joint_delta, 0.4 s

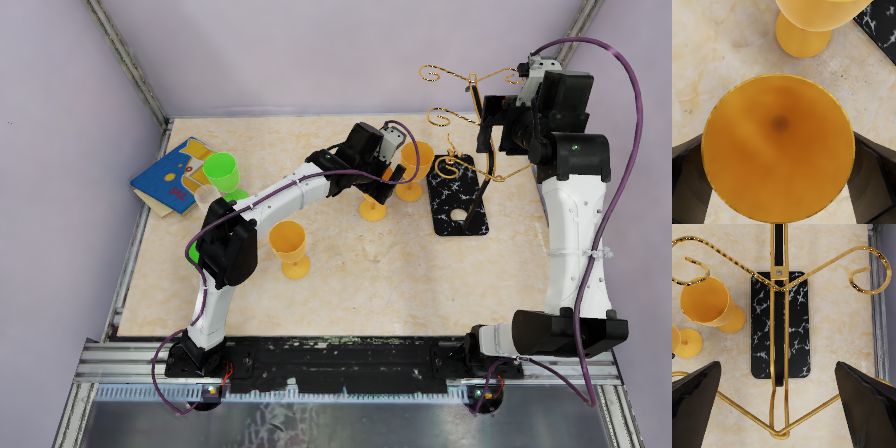R joints -3 80 102 -55 -2 -2, 364 -322 356, 83 0 -55, 0 -100 0, 86. L joints -44 122 108 -29 -1 1, 409 -88 140, 53 -50 -69, -70 -72 -1, 86. Camera -162 -15 954, 48 3 -87, 1 -100 -3

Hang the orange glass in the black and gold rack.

R500500500500500500501 L500500500501500500485
